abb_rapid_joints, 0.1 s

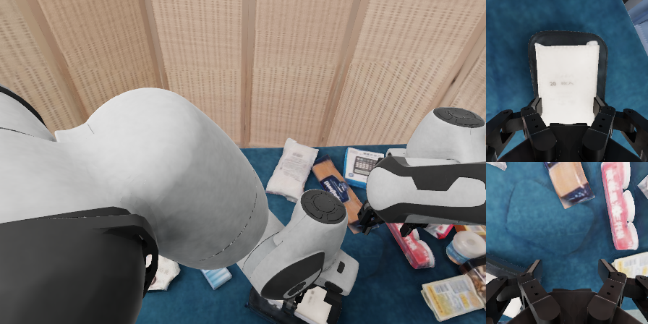R joints 6 -17 -12 -158 -5 140 -45, 379 -282 162, 0 0 -100, -3 -100 0, 77. L joints -15 5 -35 -151 4 156 19, 266 -86 74, -2 -2 -100, -88 47 1, 66. Camera -4 36 784, 68 1 -73, 3 -100 1
T_ROB_R: MoveAbsJ [5.9,-17.2,-11.6,-157.7,-5.1,140.4,-44.5], vmax, fine, tool0;
T_ROB_R: g_MoveTo 76.7;
T_ROB_L: MoveAbsJ [-15.1,5.3,-34.9,-151.3,4.2,155.9,19.4], vmax, fine, tool0;
T_ROB_L: g_MoveTo 66.1;

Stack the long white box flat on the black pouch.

T_ROB_R: g_MoveTo 76.6;
T_ROB_L: MoveAbsJ [-15.6,6.0,-33.6,-151.6,7.5,156.4,16.8], vmax, fine, tool0;
T_ROB_L: g_MoveTo 55.9;
